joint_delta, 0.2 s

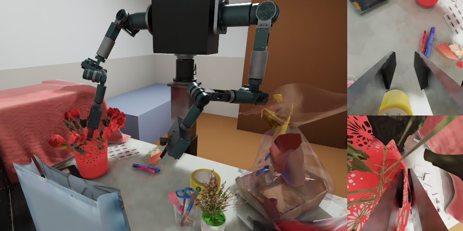R joints -62 73 44 -88 12 91 82, 529 -246 142, 29 -17 -94, -64 -76 -6, 5. L joints -92 -91 123 -98 -18 76 24, 499 149 137, 18 -47 -87, -84 -53 11, 28. Torso joints 308. Base. Head 0 58. Camera 1078 536 569, -81 -48 -34, -51 86 0

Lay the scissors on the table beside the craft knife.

R500500500500500500500495 L408492530535543632446501 B500500500 E500500
